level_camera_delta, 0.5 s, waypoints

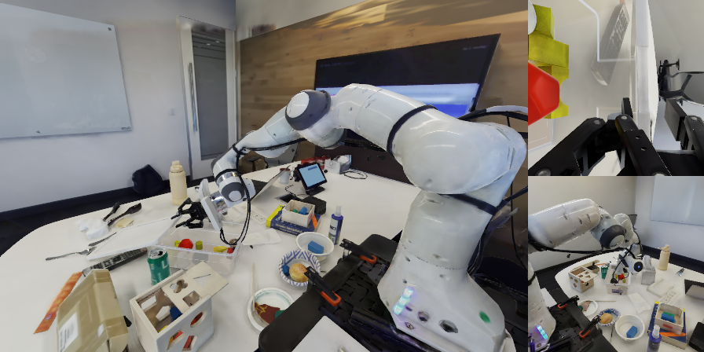R -342 474 747, -89 40 -21, -42 -90 8, 36. Camera 610, 1 34 94, 100 -3 0

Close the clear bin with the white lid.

R485509495503500504499
